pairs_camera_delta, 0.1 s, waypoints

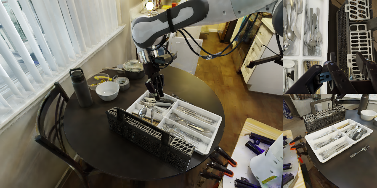R 84 10 719, 28 94 22, -53 34 -77, 39. Camera 731, -1 -77 -64

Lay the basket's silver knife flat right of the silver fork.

position x=-10 y=+6 z=-14 rotation rx=+0.7 ry=+1.5 rz=+0.9 grip=-1
